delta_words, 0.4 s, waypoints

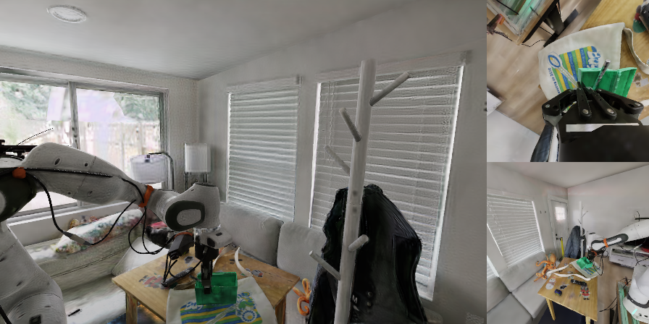R -102 518 751, 2 100 -2, -7 2 100, 3. Camera 622, 0 13 99, 100 -3 0

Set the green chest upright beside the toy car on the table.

R left 143 up 10 away 89 tipaway 1 cw 1 tipleft 1 close 3
